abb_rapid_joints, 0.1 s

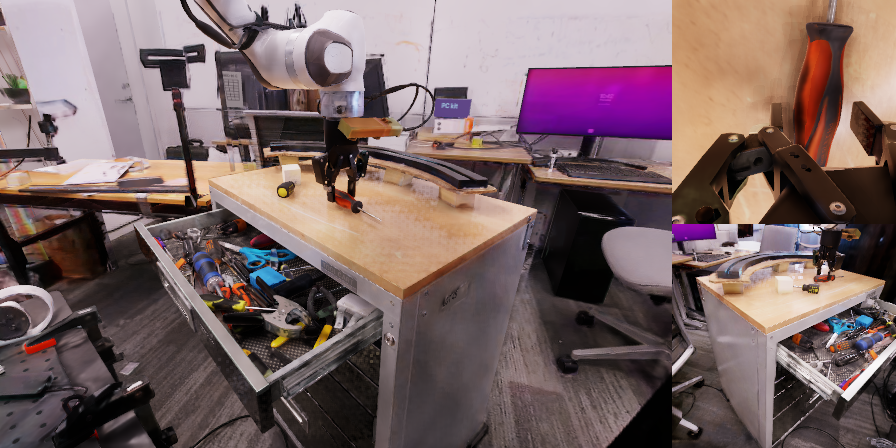R joints -11 34 12 -92 -8 124 -77, 689 -12 23, -1 0 -100, -99 15 1, 50. Camera 177 -492 263, 66 64 -40, 69 -72 0
MoveAbsJ [-11.0,34.4,12.2,-91.7,-8.4,124.5,-77.2], vmax, fine, tool0;
g_MoveTo 50.3;

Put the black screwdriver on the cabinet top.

MoveAbsJ [-10.9,34.1,12.0,-92.4,-8.7,125.1,-76.9], vmax, fine, tool0;
g_MoveTo 49.5;
